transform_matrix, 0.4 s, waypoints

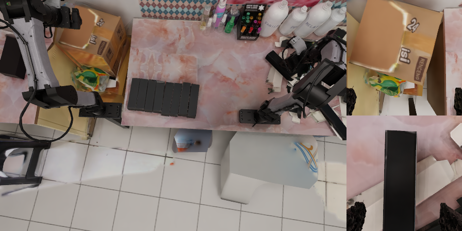R 270 -509 106, 31 24 -92, 65 -76 2, 71. L 273 444 329, 50 2 -87, -1 -100 -2, 94. Camera -204 20 987, 19 1 -98, 5 -100 0
right matrix: 0.692 0.652 0.309 0.270 0.608 -0.758 0.238 -0.509 0.390 0.023 -0.921 0.106; gripper: 0.071
left matrix: 0.868 -0.005 0.496 0.273 -0.016 -1.000 0.018 0.444 0.496 -0.024 -0.868 0.329; gripper: 0.094

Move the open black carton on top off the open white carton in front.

right matrix: 0.687 0.656 0.312 0.270 0.597 -0.754 0.272 -0.503 0.413 -0.001 -0.911 0.053; gripper: 0.070
